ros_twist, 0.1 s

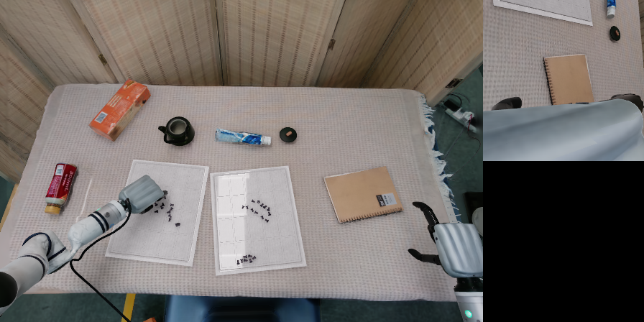R 332 -424 196, 49 42 -77, 85 -5 52, 103, tips -17 69 145, -20 159 147, -29 79 93, -42 84 75, -56 85 63. L 462 262 24, -10 -10 -99, 71 -70 0, 16, tips 6 98 114, 25 117 142, 24 81 82, 39 86 72, 57 83 68. Camera 208 -20 875, 42 1 -91, -2 -100 -2

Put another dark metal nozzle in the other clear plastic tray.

right_twist: {linear: {x: 0.000, y: 0.000, z: 0.000}, angular: {x: 0.00, y: 0.00, z: 0.00}}
right_gripper: {position: 0.103}
right_thumb: {thumb_x: 0.000, thumb_y: 0.000, thumb_z: 0.000}
right_index: {index_x: 0.000, index_y: 0.000, index_z: 0.000}
right_middle: {middle_x: 0.000, middle_y: 0.000, middle_z: 0.000}
right_ring: {ring_x: 0.000, ring_y: 0.000, ring_z: 0.000}
right_little: {little_x: 0.000, little_y: 0.000, little_z: 0.000}
left_twist: {linear: {x: -0.006, y: -0.003, z: -0.015}, angular: {x: 0.00, y: 0.00, z: 0.00}}
left_gripper: {position: 0.023}
left_thumb: {thumb_x: 0.000, thumb_y: 0.000, thumb_z: 0.000}
left_index: {index_x: 0.000, index_y: 0.000, index_z: 0.000}
left_middle: {middle_x: 0.000, middle_y: 0.000, middle_z: 0.000}
left_ring: {ring_x: 0.000, ring_y: 0.000, ring_z: 0.000}
left_little: {little_x: 0.000, little_y: 0.000, little_z: 0.000}
